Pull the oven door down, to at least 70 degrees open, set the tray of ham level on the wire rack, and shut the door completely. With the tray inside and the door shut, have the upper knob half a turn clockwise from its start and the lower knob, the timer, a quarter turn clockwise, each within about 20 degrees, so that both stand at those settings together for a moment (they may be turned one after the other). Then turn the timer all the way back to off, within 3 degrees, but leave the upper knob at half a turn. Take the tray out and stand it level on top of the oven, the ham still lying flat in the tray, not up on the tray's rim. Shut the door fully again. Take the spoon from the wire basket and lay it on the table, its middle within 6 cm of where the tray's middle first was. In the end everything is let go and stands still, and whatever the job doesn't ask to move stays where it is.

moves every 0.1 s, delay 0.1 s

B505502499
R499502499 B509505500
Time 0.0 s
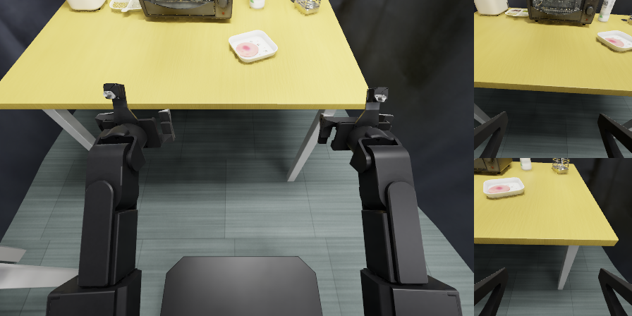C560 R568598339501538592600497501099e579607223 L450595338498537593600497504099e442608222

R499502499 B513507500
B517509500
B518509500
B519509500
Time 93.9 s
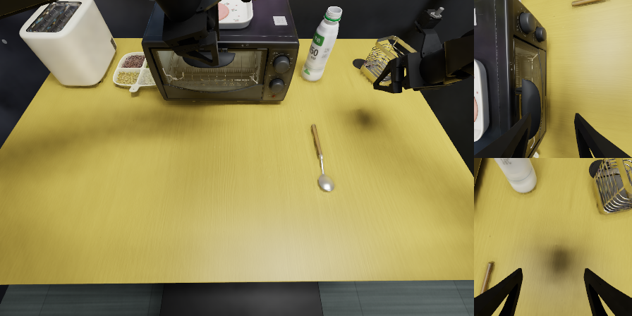C560 R592585352485583554598505519067e639523265 L491558339534590529500531405047e403513297

R543501525510500501513
R544500525510500501508
R545501525510500501513
R546502525510500501513
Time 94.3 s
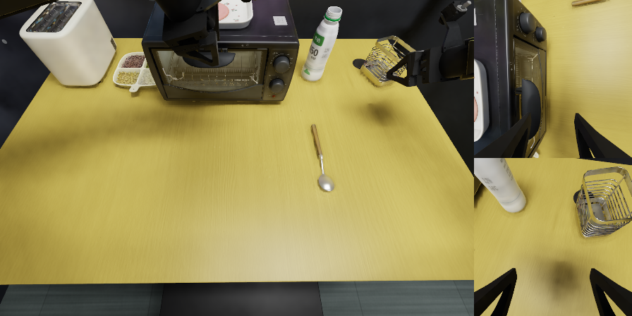C560 R602583361478572565596505527082e640523262 L491558339534590529500531405047e403513297

R545502524510500501508
R540506526510500501508
R532509526509500501508
R520512525507500501505
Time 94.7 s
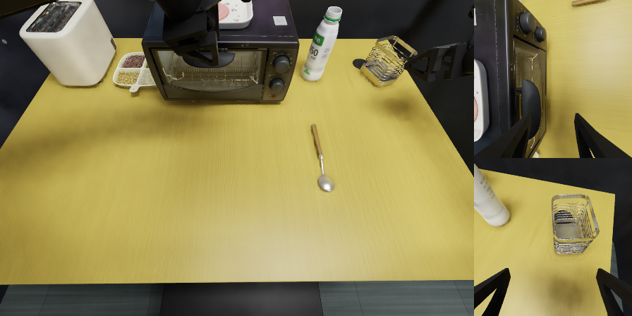C560 R617582369473561575595502532096e640524262 L491558339534590529500531405047e403513297

R511511519504500501500e491515515
R507511516503500501500e491515514
R504510515504500502500
R502512514
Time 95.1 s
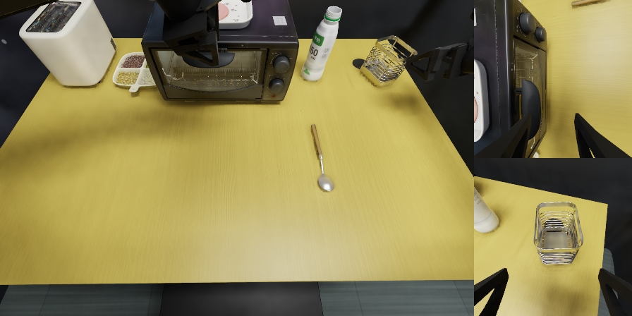C560 R621584375471555579594500534099e637528267 L491558339534590529500531405047e403513297

R500511512502500501500
R500509511
R500510510502500500500
R500509511
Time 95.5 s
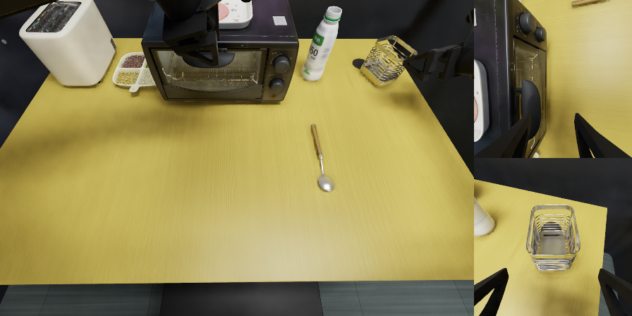C560 R622586379470552580594500535099e635530270 L491558339534590529500531405047e403513297

R499510510501499501500
R498509508
R500507506
R498504504
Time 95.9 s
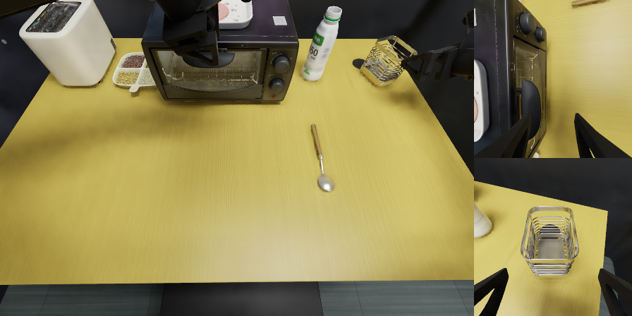C560 R622588381469550581593500536099e633532273 L491558339534590529500531405047e403513297

R497504503
R496504503
R496504503
R496504503
R497502503
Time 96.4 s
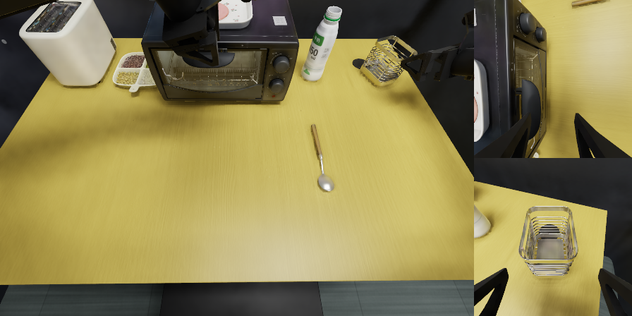C560 R622588381469550581593500536099e633532273 L491558339534590529500531405047e403513297

hold
hold
hold
hold
